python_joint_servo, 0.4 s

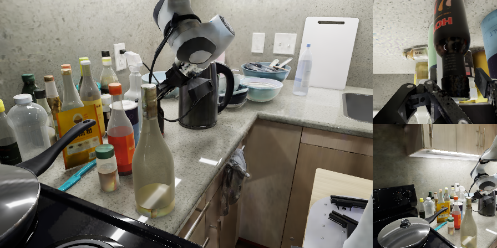R joints 11 26 -32 -117 105 157 -108, 652 -241 128, 70 0 -71, 0 100 0, 54. Camera 159 469 422, 43 -81 -41, -88 -47 0
arm.servo_j([0.190, 0.455, -0.562, -2.042, 1.826, 2.733, -1.881])
arm.gripper.move(0.054)

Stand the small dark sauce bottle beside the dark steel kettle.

arm.servo_j([0.184, 0.447, -0.563, -2.038, 1.806, 2.719, -1.868])
arm.gripper.move(0.002)
